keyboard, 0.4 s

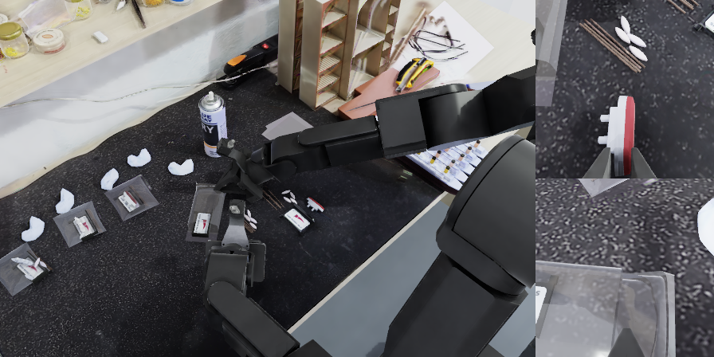R -103 900 757, -81 59 -1, 0 1 100, 0. L -52 870 581, 6 70 71, 100 0 -8, 11. Camera 920, 0 75 66, 100 0 0

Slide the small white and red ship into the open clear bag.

R> r1 s1 L> a45 f1 s2 k2 e1 x5
